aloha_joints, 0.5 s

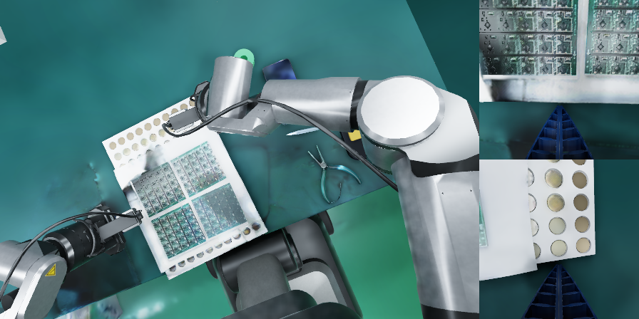R joints -73 -35 86 -70 107 -44 56, 464 -41 18, 22 25 -94, 97 2 24, 0. L joints -16 67 -35 -109 -111 -64 -37, 272 280 18, 3 -24 -97, -100 -9 -1, 0. Camera 280 -117 741, 4 7 -100, -39 -92 -8
[-0.273, 1.168, -0.618, -1.900, -1.938, -1.115, -0.650, 0.00, -1.279, -0.613, 1.507, -1.227, 1.859, -0.761, 0.982, 0.00]

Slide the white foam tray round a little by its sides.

[-0.330, 1.115, -0.641, -1.917, -1.980, -1.168, -0.716, 0.00, -1.292, -0.576, 1.515, -1.237, 1.901, -0.775, 1.050, 0.00]
